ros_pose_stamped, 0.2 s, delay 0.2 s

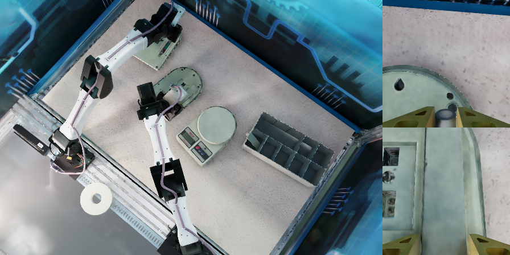R 399 83 51, 63 -13 -77, -18 -98 2, 28. L 642 283 78, 61 6 -79, 9 -100 0, 13. Camera 138 -195 1281, 17 13 -98, 62 -79 0
right_pose: {position: {x: 0.3986, y: 0.0830, z: 0.0514}, orientation: {x: 0.936, y: -0.079, z: 0.340, w: 0.040}}
right_gripper: {position: 0.0283}
left_pose: {position: {x: 0.6418, y: 0.2825, z: 0.0783}, orientation: {x: -0.944, y: -0.042, z: -0.326, w: 0.015}}
left_gripper: {position: 0.0131}

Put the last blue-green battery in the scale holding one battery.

right_pose: {position: {x: 0.3993, y: 0.0836, z: 0.0538}, orientation: {x: 0.936, y: -0.081, z: 0.341, w: 0.038}}
right_gripper: {position: 0.0240}
left_pose: {position: {x: 0.6423, y: 0.2819, z: 0.0787}, orientation: {x: -0.944, y: -0.041, z: -0.327, w: 0.015}}
left_gripper: {position: 0.0000}
